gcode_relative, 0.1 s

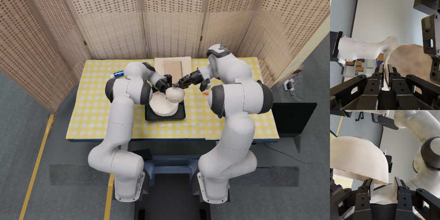R 432 -22 315, -43 90 -9, -18 1 98, 34. L 425 -18 207, -79 -59 16, 21 -1 98, 7. Camera -198 3 1233, 46 3 -89, 2 -100 -2

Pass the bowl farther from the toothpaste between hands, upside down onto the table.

T1 G91 G1 X0.0 Y0.0 Z0.0 A0.0 B0.0 C0.0 S34.2
T2 G91 G1 X0.0 Y0.0 Z0.0 A0.0 B0.0 C0.0 S0.0
